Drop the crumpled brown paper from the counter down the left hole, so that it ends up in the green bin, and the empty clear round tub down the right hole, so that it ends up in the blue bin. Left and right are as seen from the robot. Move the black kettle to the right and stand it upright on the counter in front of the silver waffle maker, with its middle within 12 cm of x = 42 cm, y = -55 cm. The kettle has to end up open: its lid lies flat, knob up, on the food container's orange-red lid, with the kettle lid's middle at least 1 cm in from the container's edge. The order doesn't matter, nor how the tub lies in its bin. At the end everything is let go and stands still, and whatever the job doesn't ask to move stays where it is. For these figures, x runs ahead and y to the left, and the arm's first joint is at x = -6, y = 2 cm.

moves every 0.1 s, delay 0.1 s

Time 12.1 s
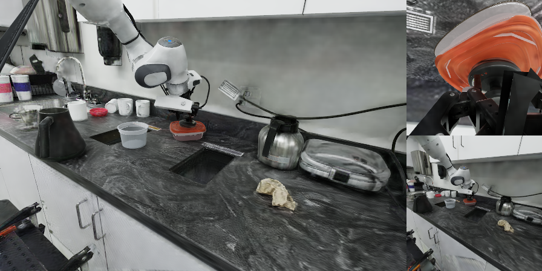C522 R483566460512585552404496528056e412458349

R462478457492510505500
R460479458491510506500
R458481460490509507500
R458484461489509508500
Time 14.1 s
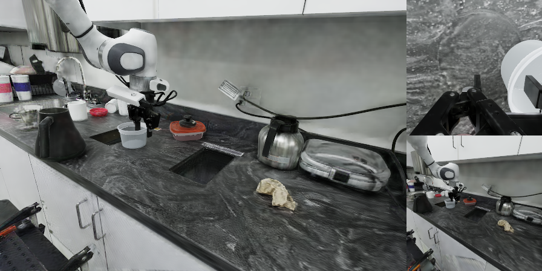C522 R448575429493599511415489551056e401447337

R496504509503501499500
R496501510504502499500
R497499511504502499500
R497496511504502499500
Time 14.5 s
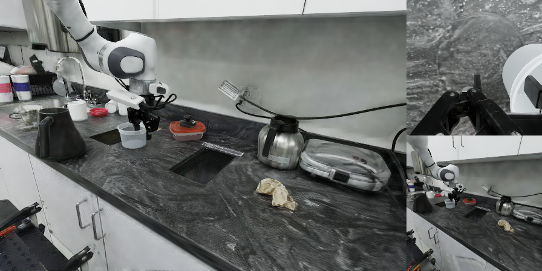C522 R448578429493599510415489551056e401448338

R497494511504502499500
R497494511504502499500
R497494511504502499500
R497494509504501500500
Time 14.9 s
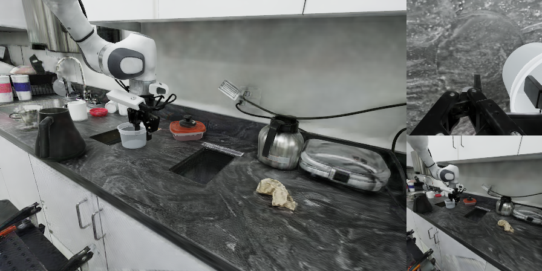C522 R448578430494599511415489551056e401448338

R497495505
R499496502
R500497499
R500497498
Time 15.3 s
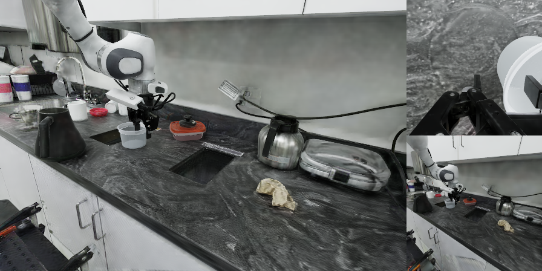C522 R447577432494599513415488552056e401448338

R500498498
R500498498
R500499497
R500500497
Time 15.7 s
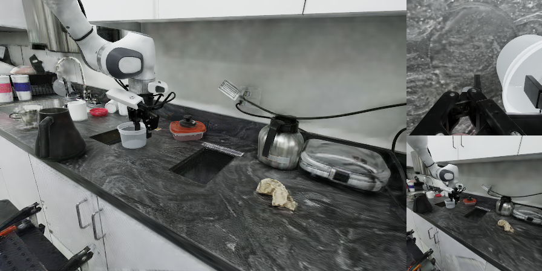C522 R447577432494599514415488552056e400448338

R500500497
hold
hold
hold
